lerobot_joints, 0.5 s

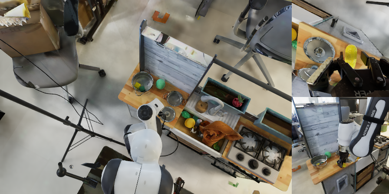R joints 16 60 0 -101 -26 172 15, 616 202 29, 21 1 -98, -43 90 -8, 54. Camera 381 98 1311, 23 14 -96, 50 -87 0
{"j1.pos": 15.9, "j2.pos": 59.9, "j3.pos": 0.0, "j4.pos": -101.3, "j5.pos": -26.2, "j6.pos": 172.2, "j7.pos": 15.3, "grip.pos": 60}

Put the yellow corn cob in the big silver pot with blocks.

{"j1.pos": 15.4, "j2.pos": 62.4, "j3.pos": 0.3, "j4.pos": -98.4, "j5.pos": -26.6, "j6.pos": 172.6, "j7.pos": 14.2, "grip.pos": 11}
